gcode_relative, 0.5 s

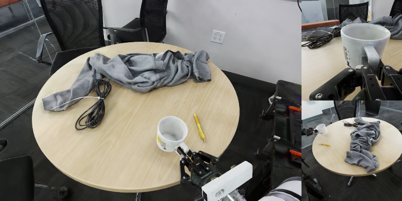R 458 268 82, 82 -56 -8, -57 -82 -7, 16. Camera 410 588 604, 31 -63 -71, -90 -44 0

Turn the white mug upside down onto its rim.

G91 G1 X-0.5 Y-0.7 Z-0.9 A47.2 B-28.8 C-14.1 S0.1
